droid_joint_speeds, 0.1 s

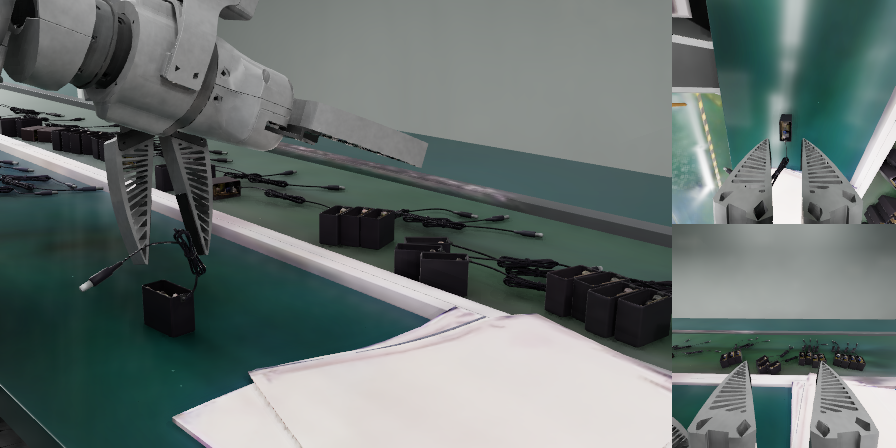R joints -128 3 8 -164 5 -17 6, 342 -248 184, 93 3 -36, 3 -100 0, 119. L joints -63 9 120 -124 56 -36 -20, 232 -111 83, -6 -27 -96, 99 9 -9, 54. Camera -120 -776 303, 61 74 -26, 77 -64 0

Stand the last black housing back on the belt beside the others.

[0.00, 0.00, 0.00, 0.00, 0.00, 0.00, 0.00, 0.01, 0.09, -0.03, 0.04, 0.01, 0.04, 0.04, -0.03, 0.55]
